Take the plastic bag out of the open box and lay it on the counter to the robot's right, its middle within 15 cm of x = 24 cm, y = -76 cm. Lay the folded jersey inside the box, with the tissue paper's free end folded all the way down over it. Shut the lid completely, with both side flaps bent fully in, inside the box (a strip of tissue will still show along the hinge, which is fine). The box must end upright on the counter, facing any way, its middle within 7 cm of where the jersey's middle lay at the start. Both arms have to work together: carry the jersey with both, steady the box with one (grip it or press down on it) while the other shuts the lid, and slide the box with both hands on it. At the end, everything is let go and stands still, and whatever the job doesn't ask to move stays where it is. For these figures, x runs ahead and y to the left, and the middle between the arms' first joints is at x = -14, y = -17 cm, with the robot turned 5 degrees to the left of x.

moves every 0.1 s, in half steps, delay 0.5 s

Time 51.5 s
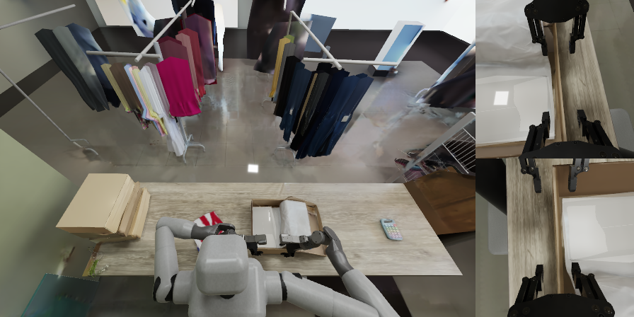C551 R564773308444583501503501600040e616689236 L536770310573568497496499400039e409730322

R504490549500508496507 L448510544501500492507
R504490551500508496500 L446512548499498492505
R503490553500508498508 L446510546499498492508
R503490555500506498507e511510544 L444512547499498492507
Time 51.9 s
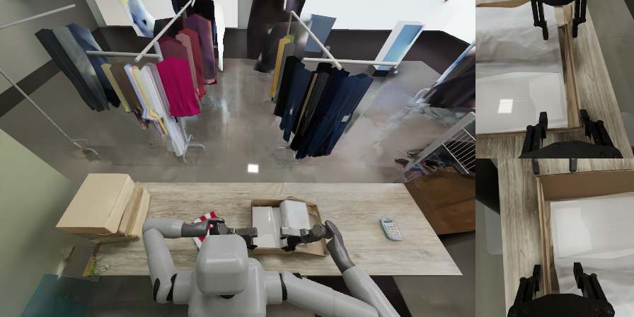C551 R565768315446584503507501600046e618691239 L526769318577564498497500400047e396724317

R504492551500506496505 L446512548499498492505
R504494549499508496508 L446512548499498492508
R504494549499508496507 L446512546499498492507
R502492547500506496500 L450512542499498494500
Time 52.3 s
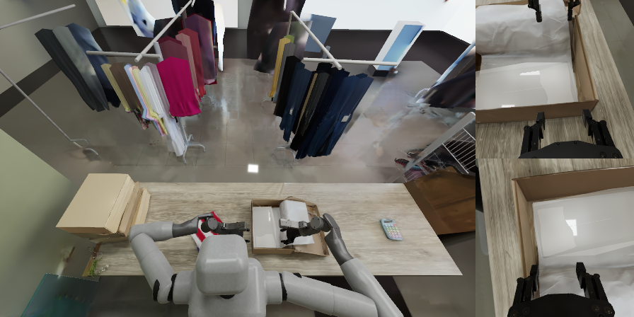C551 R565766325449586506513501599055e620694246 L516771326581558497496500400056e386721309

R502492531 L468508528500498496500
R503494527502504500506 L475506521500498496506
R503494525500506498506 L476506517499500496506
R503494525 L475508521499500496505
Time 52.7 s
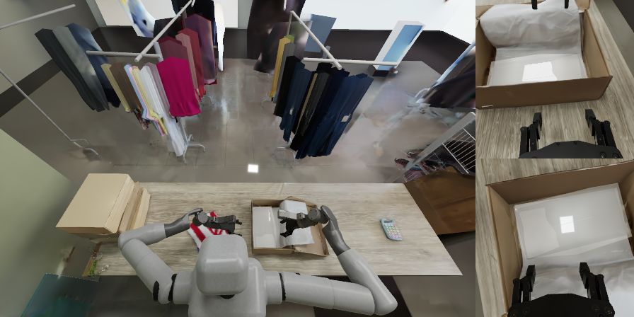C551 R566765335452587508518501598066e621697254 L505772335585553497496500400065e380719302

R501494520 L482506516
R502496516 L484506512
R502496512500504500500 L489504509500500498500
R502496512 L491502509
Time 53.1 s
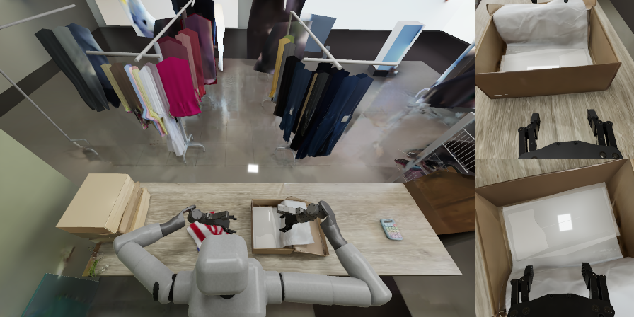C551 R566764340453588509521501598071e622699259 L499773341587550497497500400070e377719299

R502496512 L491504507
R500496512 L489504507500500498500
R501496510500502498500 L489502507
R501496508 L493504505
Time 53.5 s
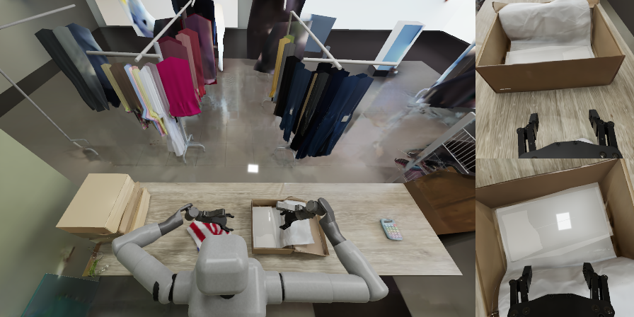C551 R566764343454588510522501598072e622701262 L496774343587548497497500400071e377719298

R501496504
R502498502
hold
hold
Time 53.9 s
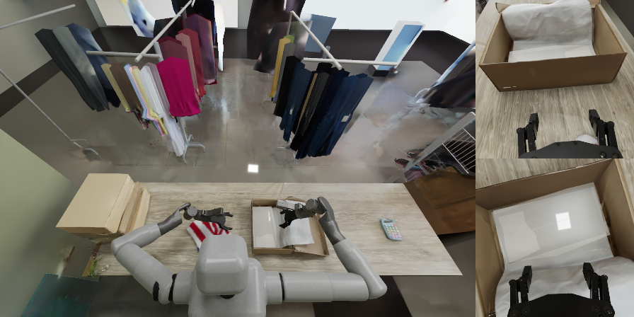C551 R567764345454588510523501597071e622701263 L494774345588547497497500400071e376719298

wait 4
R504530500500496486500 L522516499500500496500
R508560499497492473500 L544534500501500494500
R499574494494488471500 L553546495499500494500
R499574494492488471500 L553544497499500494500
R497574494492488471500 L551544496497500494500
R497576492492488471500 L553544497499500494500
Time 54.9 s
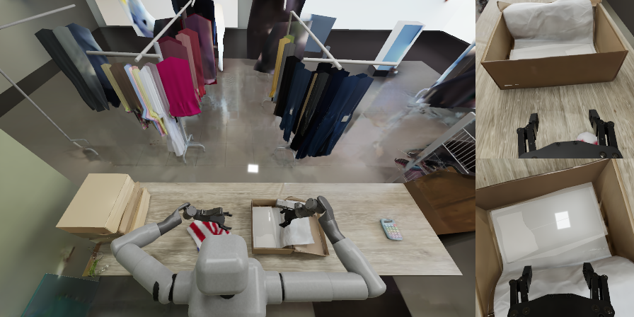C551 R568765347459590511523499597071e622702266 L495775346589546498497501400071e378720299

R497576492493490475500 L553542497499500494500
R495568491494492481500 L551536496
R499558494496494485500e490504535 L542530499499500496500
R499546496496496487500e490496531 L534524500
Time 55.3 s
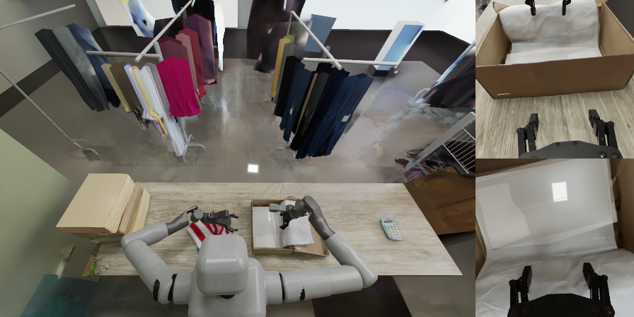C551 R570780347481598505516498599072e621707274 L506784345591542498497501400071e384727304

R502534498497498492500 L526518499
R498528500 L522510499
R500524498 L518506500
R499522496 L514506500
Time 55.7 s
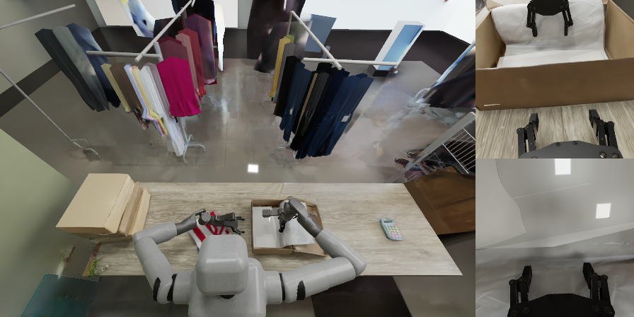C551 R570794346496600501510499600071e618711282 L516791345592538497497500400071e391733309

R499518496 L512506500
R499516496e499490508 L510504501
R499516496500498500500e499488510 L510504501
R502512500 L510504501
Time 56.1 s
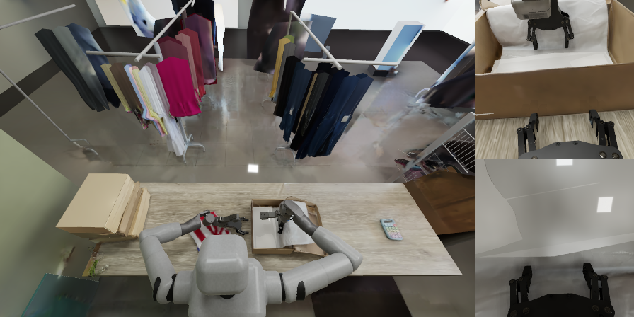C551 R571799346500600501509500600072e617711285 L521794345593538497497500400071e395736311

R498514500 L510504499
R498512498 L506504501
R498510498
R498510498
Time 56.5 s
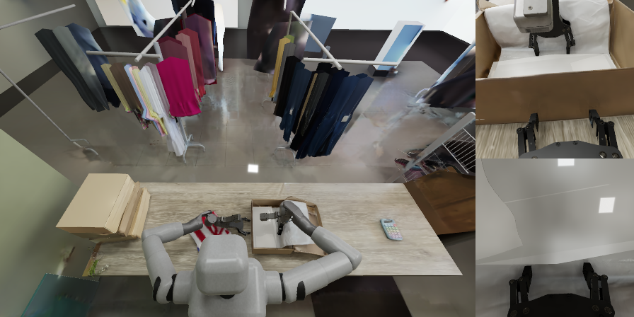C551 R571802346500600500509500600072e617711286 L524794345593538497497500400071e397737312

R498510498
R499510496
R499510496
R499510496
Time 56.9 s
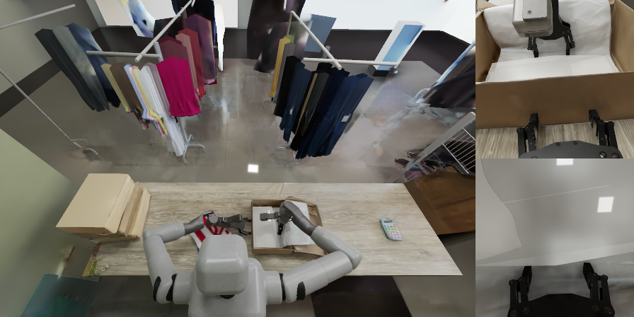C551 R571803346499600501509499600072e617710287 L525795345593538497497500400071e398737312

R499510496
R499508496
R499508496
R499510496
R499510496
R499508496
R486506496
R474502497
R462502497
R454504494
R470498494483492504500
R483492494469488508500e475484551
R494490499472486517500e483476538
R496490500479480526500
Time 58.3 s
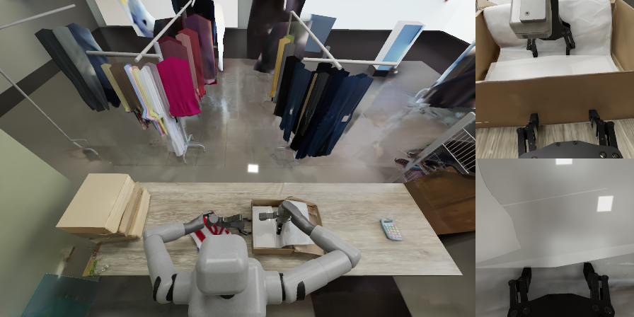C551 R567802347500600501510499600073e616711289 L525795345592538497497500400071e398737312

R496490498484486532500
R494488497487494537500
R492486497489500537500
R490486497489502537500e502490498
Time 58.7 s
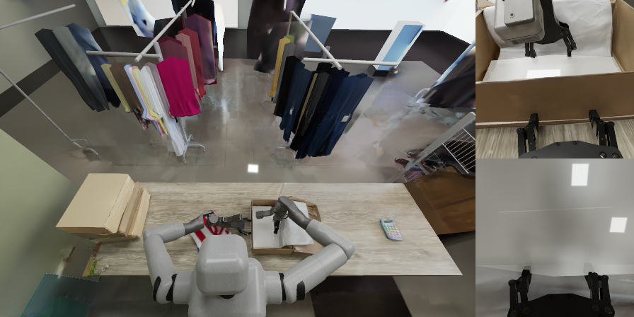C551 R563801347494599486502514599073e613710295 L525795345592538497497500400072e398737312

R490486497490504535500e500488504
R492482497490508531500
R490482499488510529500
R490484499489512527500
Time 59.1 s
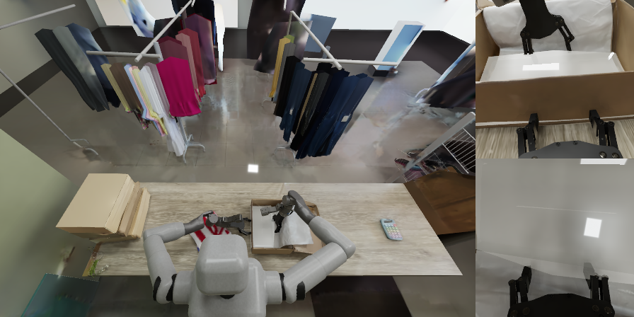C551 R563798346471592475491523597073e613709295 L525795345592538497497500400072e398737312

R488484499487518523500
R488482497486520518500
R486480498484524512500
R486480498481526506500
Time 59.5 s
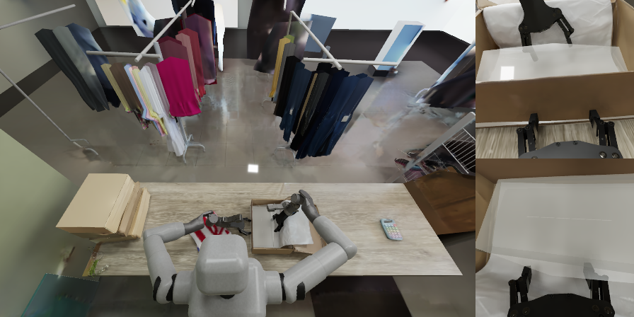C551 R560794346448580470489528595073e613708295 L525795345592538497497500400072e398737312

R482480500481528504500
R480482499482530502500
R482484500484530498500e510480481
R482486502484532496500e511478479
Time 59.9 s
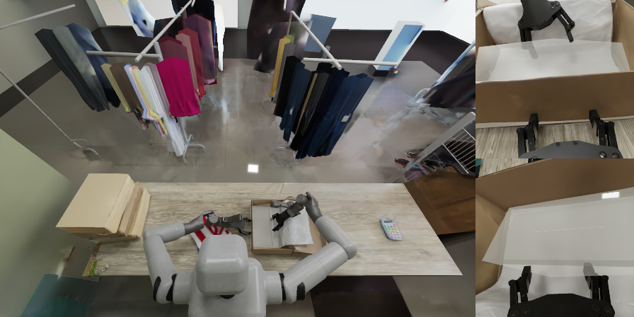C551 R557789346433568472499537593073e613708295 L525795345592538497497500400072e398737312

R482488502485532494500
R482488502484532496500
R481488504484534496494
R485490508484534496494
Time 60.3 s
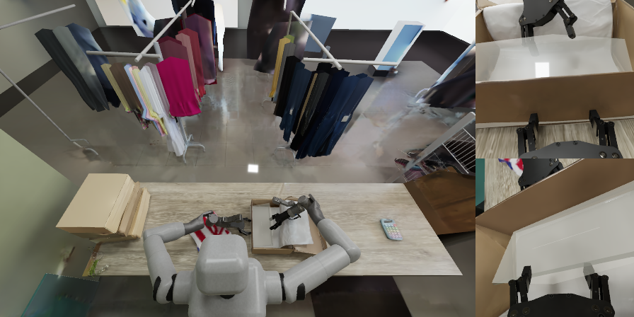C551 R553785346426564479519550585073e615706291 L525795345592538497497500400072e398737312

R485490510486534498490
R485492510486534500493
R485494508486534500490
R487496508486534500493
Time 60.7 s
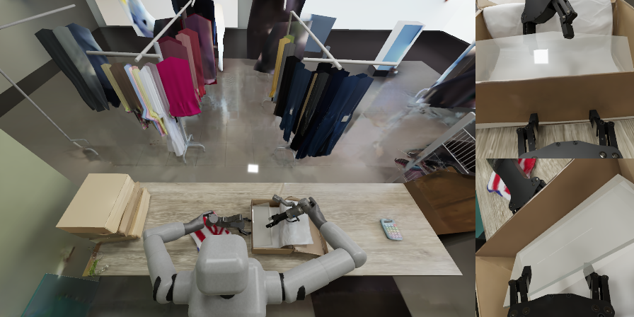C551 R550783348425566490542558570071e617704286 L525795345592538497497500400072e398737312

R489498507488534502489
R491502507488534502492
R493504505487534504490
R493504505487534506493
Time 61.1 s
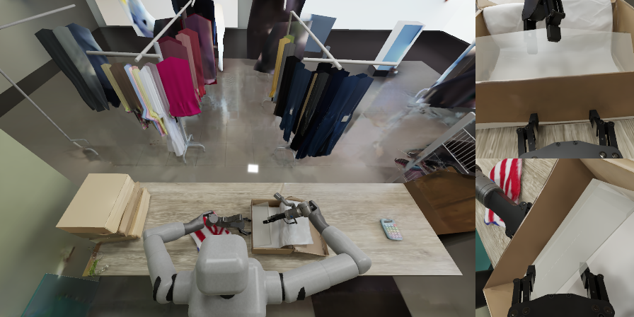C551 R547781351425566503558564550059e619703281 L525795345592538497497500400072e398737312

R495504507487534504490
R495504505487534504493
R496504503489532507490
R498506504491530507493
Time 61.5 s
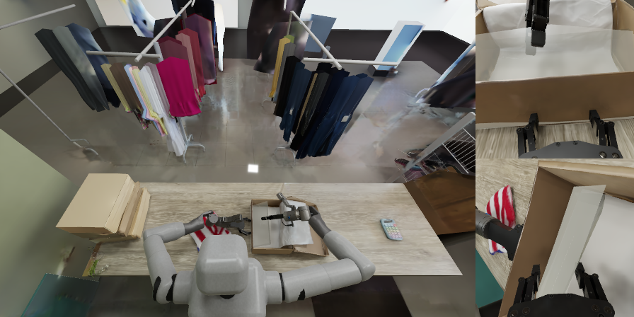C551 R545781354426565517567569528047e620703276 L525795345592538497497500400072e398737312

R500510500496516503477
R503514494498504500481
R504516497498502500488
R504512497
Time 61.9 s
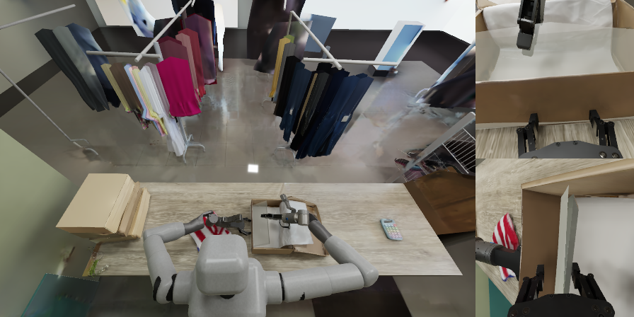C551 R544781357429563531568573505035e621703272 L525795345592538497497500400072e398737312

R502508496498500500487
R500504498500500500488
R500504498500500500494
R499504496
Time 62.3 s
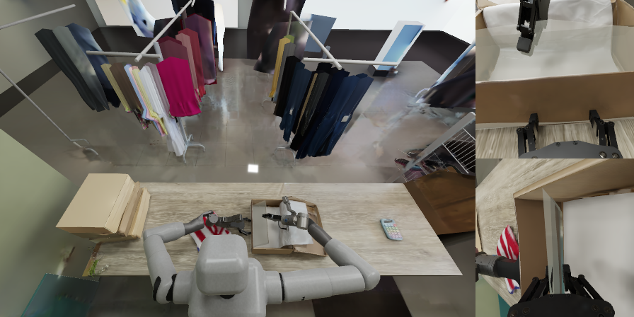C551 R544782358431563535567574498013e621703270 L525795345592538497497500400072e398737312

R499504496
hold
hold
hold
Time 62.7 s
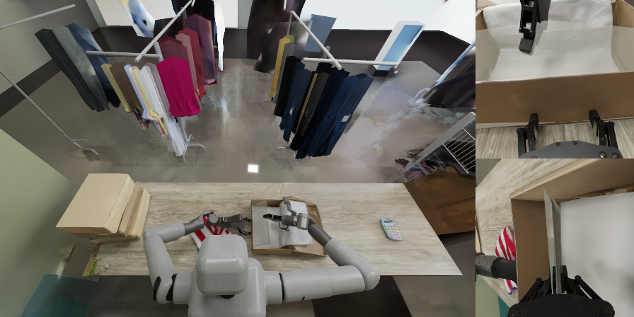C551 R545783358431563535567574498006e621703270 L525795345592538497497500400072e398737312

hold
hold
R516476498
R532450498
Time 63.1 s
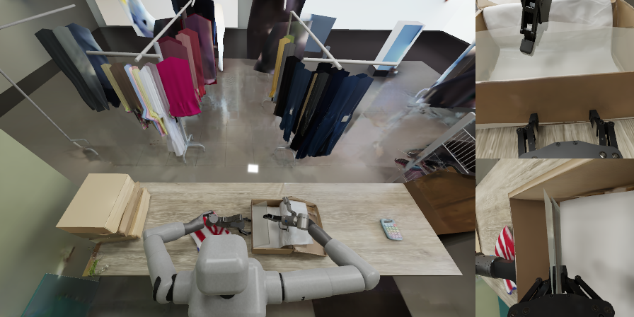C551 R545783357431563535567574498006e622703268 L525795345592538497497500400072e398737312

R542432505
R530452506
R530454504
R536444501
R544432505
R531456508
R537460509506506499496
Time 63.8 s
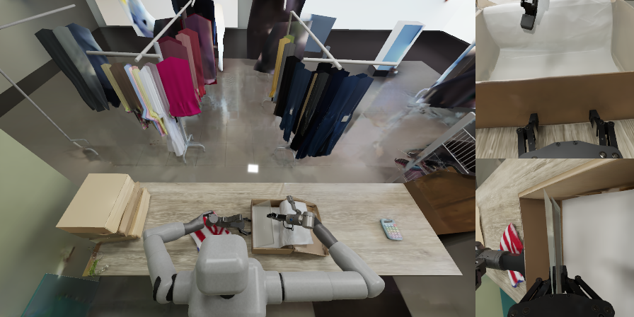C551 R551774356431563534567574498006e622702263 L525795345592538497497500400072e398737312

R550454506506506499496
R557444509508508499496
R539460511506506499496
R531474510506506499496
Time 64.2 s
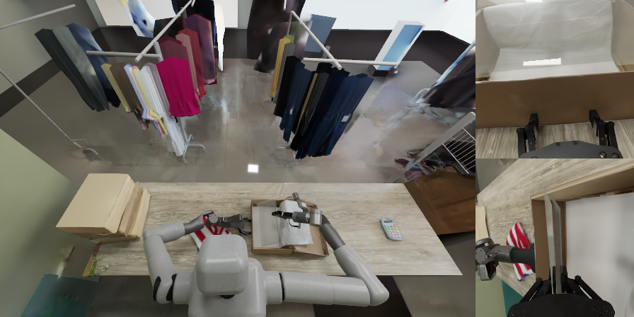C551 R557764356430563534567575498006e622702257 L525795345592538497497500400072e398737312

R531480508506506499496
R551472512508510499496 L476482501501498504500
R564466516512512498496 L451466502501496510500
R570462517514514498496 L438456508500496514500
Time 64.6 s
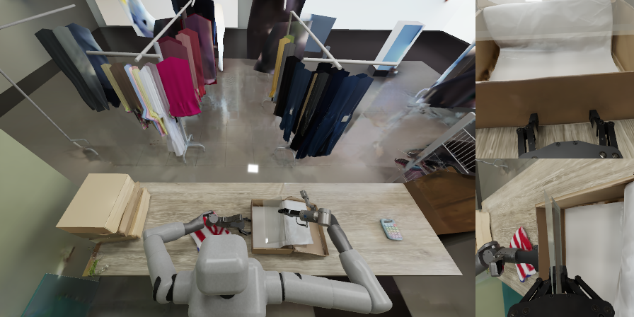C551 R566756356432562539567574498005e622702252 L525795345592538497497500400072e397737312

R547474512508510499496 L461468507501498508500
R549476510506508497496 L463474507501496506500
R561474512509510495496 L451478506499492510500
R575468515513512496496e496490485 L444474511500490512500
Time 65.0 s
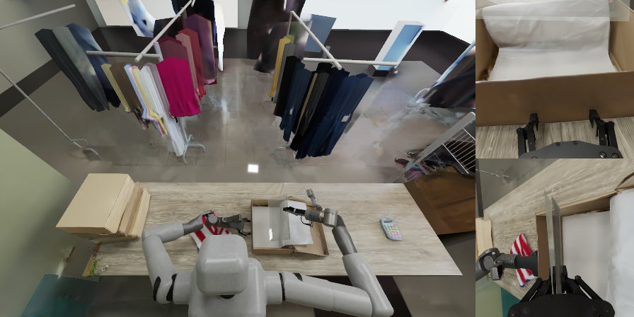C551 R574752358436561546568573498005e621703249 L520793344591542498498500400072e395735311

R549476510508508497496e499486492 L463478507501494506500
R554488507503506492496 L463484509500494504500
R566488506503506488496 L448486512499490508500
R575482509505506489496 L439484517499486510500
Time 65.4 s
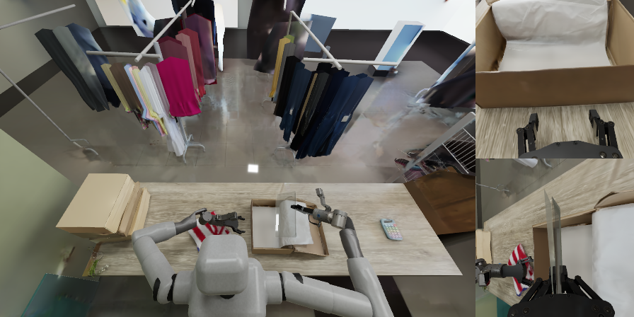C551 R585747360440559554569572498005e620703245 L511787345588548501501499400072e387728307

R549482508505504495496 L460488511500490504500
R552488506501502492496 L467492510500492504500
R564492504500500486496 L460492511499490506500
R576488507502502484496 L452492514499488506500
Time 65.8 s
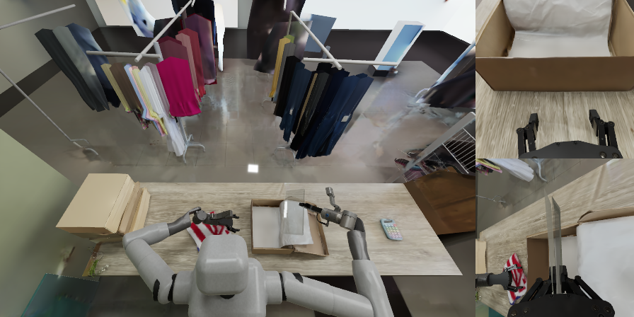C551 R597744362446560559573568498005e620702244 L502784347585553505507499400072e382724303

R550490506501502490496e502486512 L467494510500492502500
R550494502500500488496e502484512 L467494510500490504500
R565506494496498481496 L458492511499488506500
R575506493494500481496 L452492514499488506500
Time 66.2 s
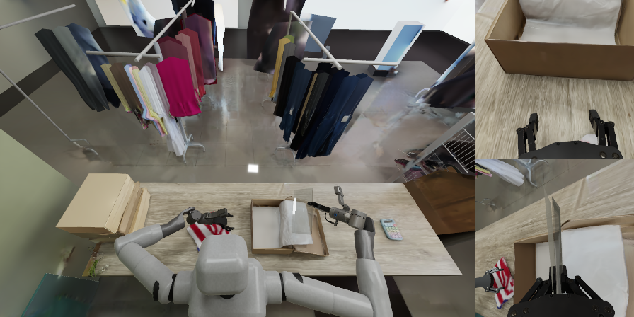C551 R609743362452564560579562497005e621702246 L494782348582556511514498401072e377720298

R551500496498500488496 L467494510500492504500
R547504492498500488496 L467494510500492504500
R560514485494500481496 L458492511500488504500
R569514482493500477496 L450492514499486506500
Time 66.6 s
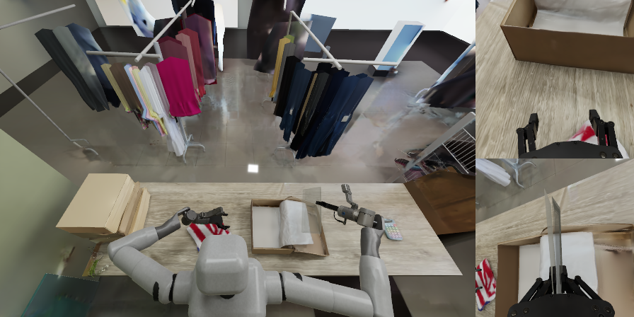C551 R621742362459570559585552498005e621700248 L486781350579559516521498402072e374718293

R544506489496498485496 L467494508500492504500
R542510487496498487496 L468492510500492502500
R555520479493498479496 L463492509500490504500
R561520477493500479496 L456494511499490506500
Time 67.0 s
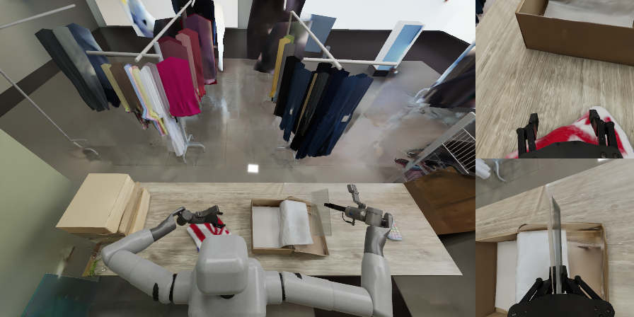C551 R633745359468577556591541496005e621700251 L479780352576561521528498404072e371715288

R559524479493498477496 L458492511499490506500
R561532477489500472496e500486500 L454492512499488506500
R542524483493500479496e500488500 L465492510500490504500
R542532483489500474496 L462494511500490504500
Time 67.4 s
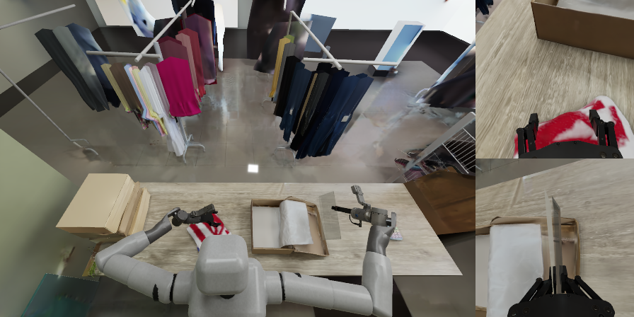C551 R644748356478583551596527496005e621699252 L471779354573564525535498406072e369713283

R550544486488500468496 L454492512500488504500
R544552489486500466496 L448492514497486506500
R537556493486500464496 L452492512497488506500
R529560498488500464496 L454490512500488504500
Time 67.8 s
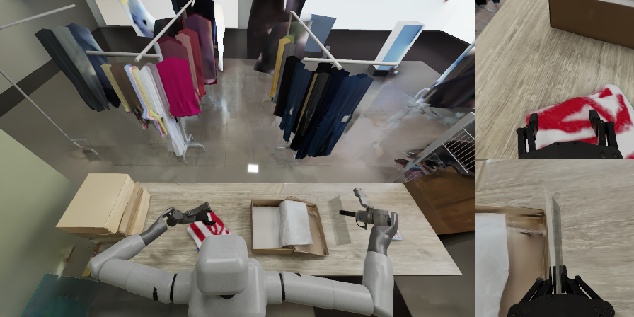C551 R655754352492588546599511496005e621698252 L463778356568567530541498409072e367711278

R527564497488500466496 L452492514499488506500
R514542498490500481496 L467494510500492504500
R504542499495498491496 L471492508500492502500
R508552499497500492496 L465494510500490504500
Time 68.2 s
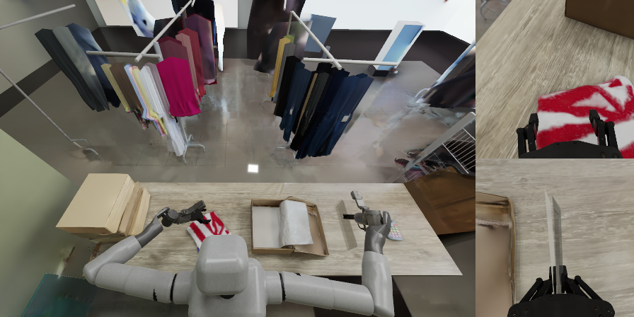C551 R666763349517591538599484495005e621698252 L455777358563569534548498413072e366709274

R502540496 L473496509500494504500
R498512500 L489496505
R492496499502500500521 L496498501
R484492496502500500521
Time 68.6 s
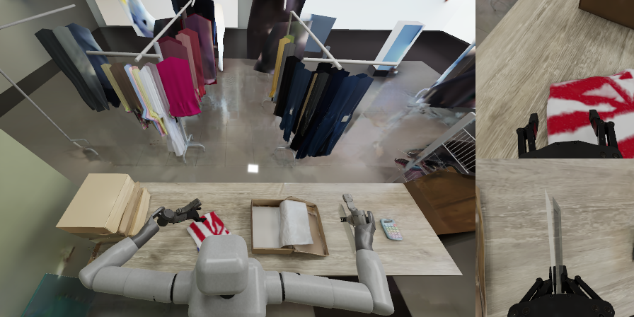C551 R670773349532589533595468497005e622698254 L448776359559571537554499416072e366708271

R472500495500500500536
R462510495500502500523
R456522496500500500523
R462526495500500500512
